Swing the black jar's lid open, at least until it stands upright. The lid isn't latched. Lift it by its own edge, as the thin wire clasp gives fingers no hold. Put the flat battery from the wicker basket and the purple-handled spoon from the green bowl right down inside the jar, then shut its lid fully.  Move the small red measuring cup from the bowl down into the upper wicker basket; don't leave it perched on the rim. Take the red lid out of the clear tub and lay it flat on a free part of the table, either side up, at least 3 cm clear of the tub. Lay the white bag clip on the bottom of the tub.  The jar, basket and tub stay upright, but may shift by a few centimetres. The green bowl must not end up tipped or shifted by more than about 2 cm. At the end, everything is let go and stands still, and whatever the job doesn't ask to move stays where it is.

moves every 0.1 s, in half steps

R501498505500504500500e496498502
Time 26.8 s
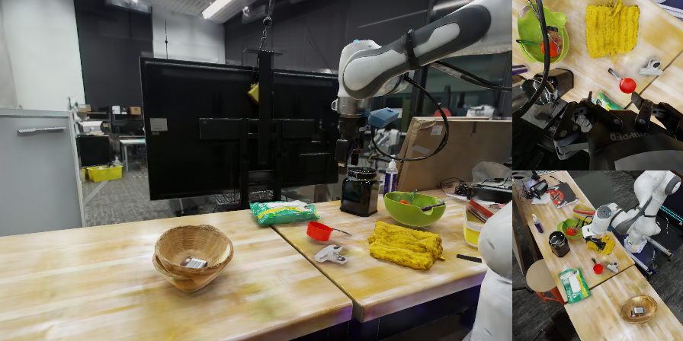C511 R576534442507598517437518424089e635461329

R506494517502514501500e490496510
R510488538501528503500e476492521
R520480565501546505500e462486538
R529474595501562505500e446482559
R536472618502576508500e435480578
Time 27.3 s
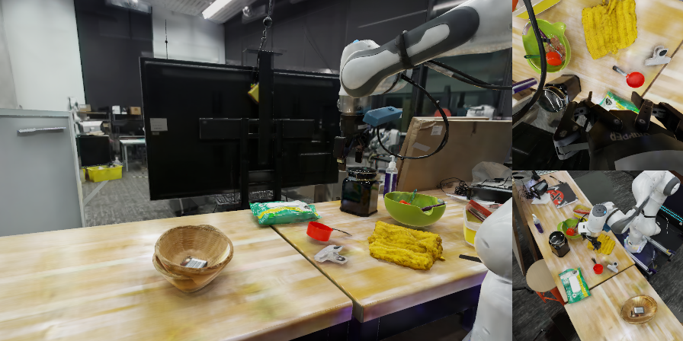C511 R579532447508598517424517437089e632460331

R543474633501588510500e428480597
R551478644501596510500e428486613
R558484653500602512500e432492627
R565490657500608512500e439500638
R574498656501610514500e449508646
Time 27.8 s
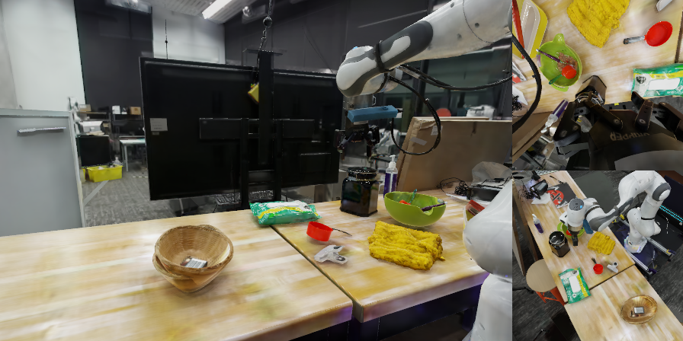C511 R591529472511598515401512492089e622458347

R584504652499608513500e460518646
R591510642499606513500e473526644
R595514633499600513500e485532639
R594516618499594513500e495536629
R586518603500584512500e503538615
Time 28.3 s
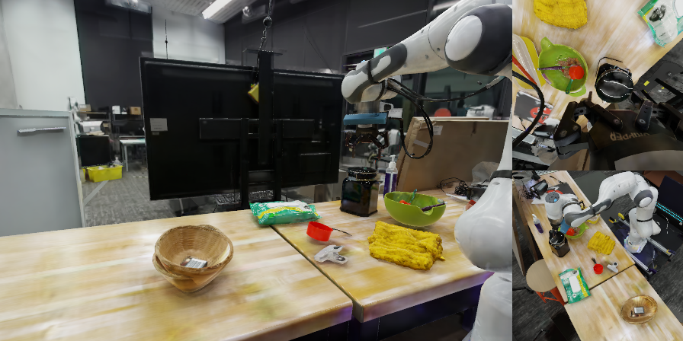C511 R613533498512599510420504560089e617462371

R573516586500572512500e511538598
R554512566498556511500e511532578
R531504546498538508500e508526558
R510498527499524506500e506518538
R494492515497514505500
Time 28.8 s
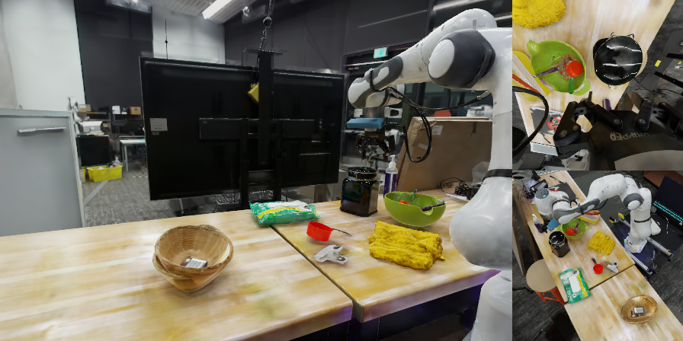C511 R623536508512599508440500580089e619466382

R490490506497508505500
R492490502497504505500
R495494501498504503500
R496496502498504503500
R496496502
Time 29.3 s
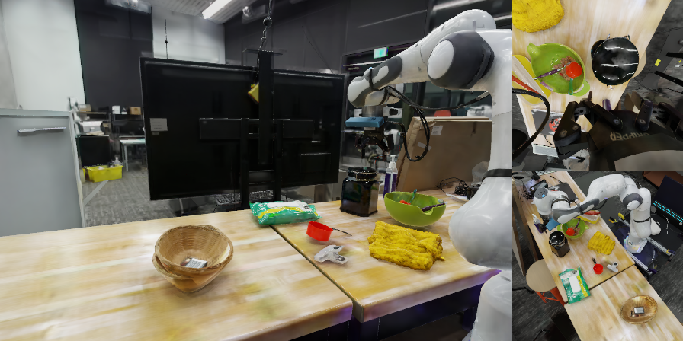C511 R623535508511599508442500581089e619466383

R496498502
hold
hold
hold
hold
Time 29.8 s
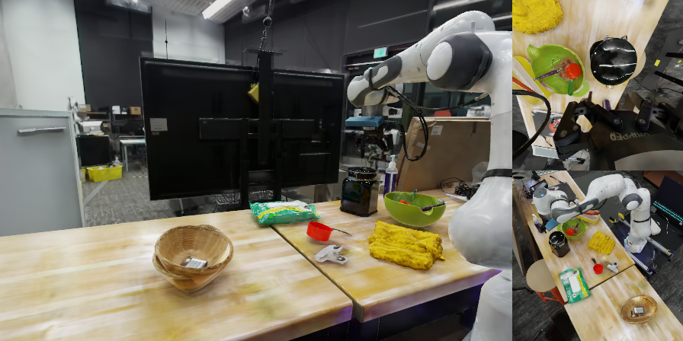C511 R622535509510599507442500582089e619467384

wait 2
R497526501
R493550500
R493550500
R495558501
R496558500
R497554498
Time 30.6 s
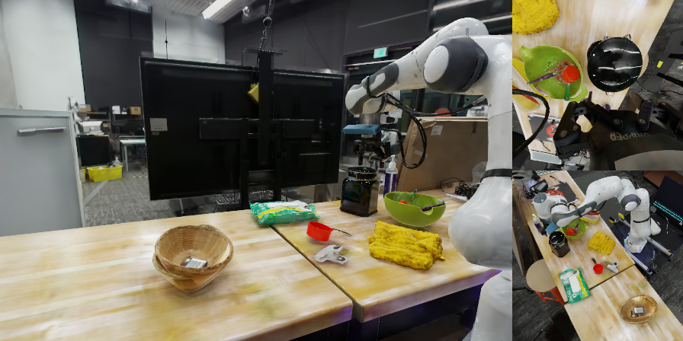C511 R621544509510599505442502582089e619468386

R497544498
R496538495
R496532495
R495530493
R495528493
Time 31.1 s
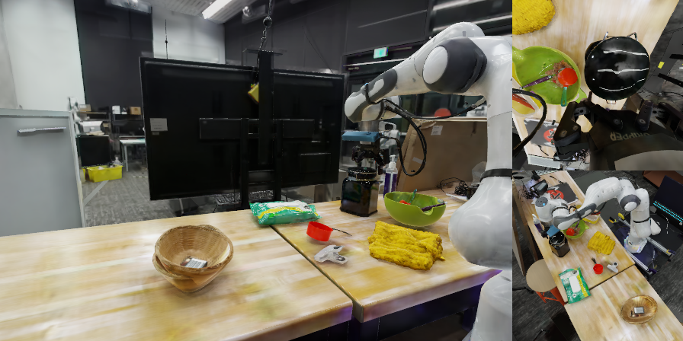C511 R620550509509599505443501582089e619468386

R495526493
R493520492
R490514490
R492510491
R494506490
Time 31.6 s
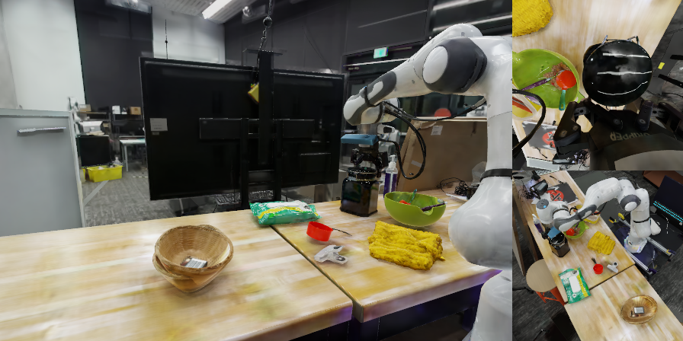C511 R619552509509599505443501582089e619468386

R498504492
R498504492
R498504492
R498504492
R499504490
R499504490
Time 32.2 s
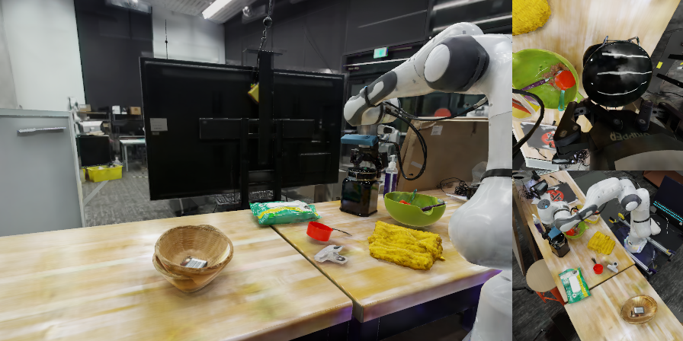C511 R619552509509599507442500582089e619467385

R501504491
R501502494
hold
hold
hold
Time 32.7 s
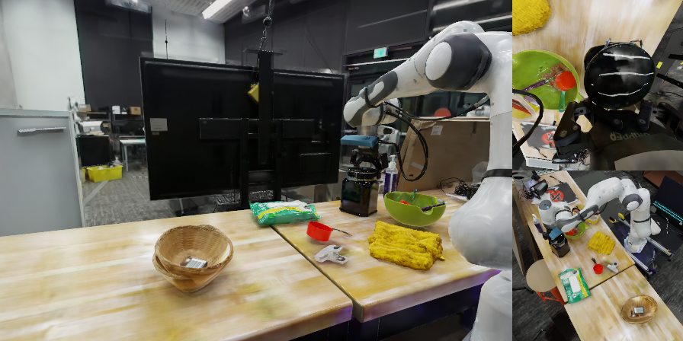C511 R618553508510599507442500582089e619467384

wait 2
R500500496
R500500493
R498500492
R494500490
R494500490
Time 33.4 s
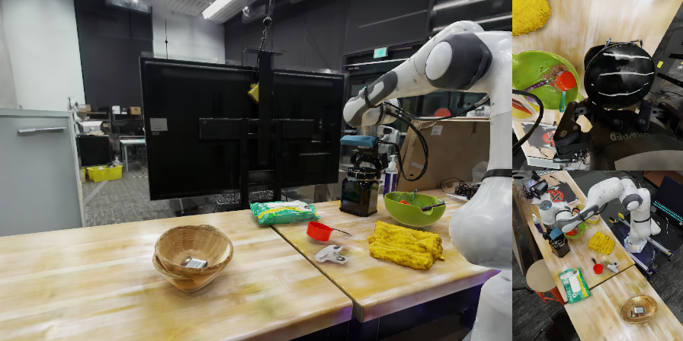C511 R618553507510599507442500582089e618467384

R493500489
R492498491
R493498492
R493496492
R492494493
